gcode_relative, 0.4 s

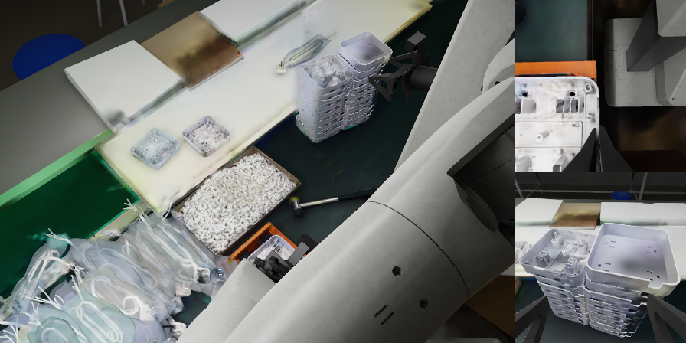R 361 -241 240, 94 1 -35, 1 -100 0, 89. L 201 243 40, 0 -52 -85, -100 1 -1, 2. Camera -11 562 980, 41 -40 -82, -70 -71 0

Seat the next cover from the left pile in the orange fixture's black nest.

T2 G91 G1 X4.3 Y1.9 Z-8.6 A-0.6 B-0.3 C0.2 S0.0
